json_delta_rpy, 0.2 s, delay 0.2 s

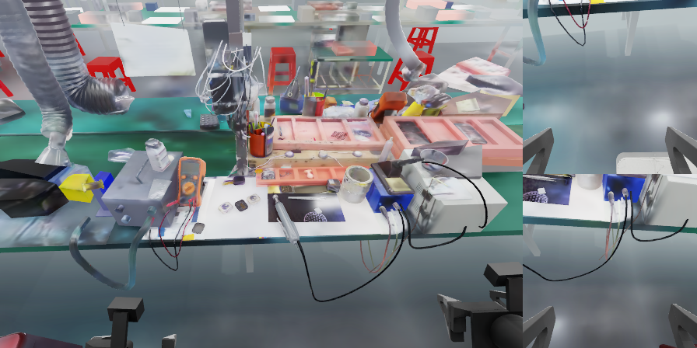R 359 -318 221, 79 -9 -61, 0 -99 14, 89. L 300 266 173, 66 -2 -75, -3 -100 0, 89. Base. Camera 158 60 709, 74 1 -67, 1 -100 0

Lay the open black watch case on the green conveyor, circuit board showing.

{"base": {"forward": 9.4, "left": -2.3, "turn_left": 0.0}}
